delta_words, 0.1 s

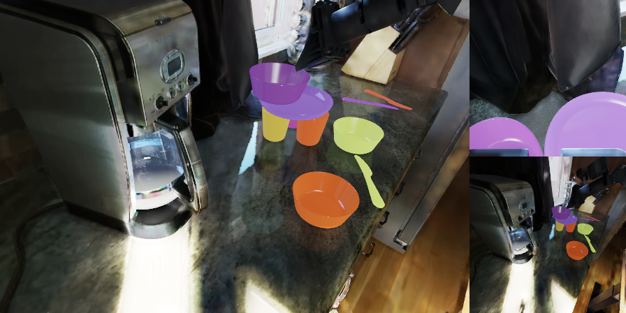R 141 199 574, -65 51 56, 74 26 62, 0. Camera 411, 1 60 80, 100 -2 0

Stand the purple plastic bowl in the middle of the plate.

R right 26 down 8 away 41 tipnear 1 ccw 2 tipright 2 close 1
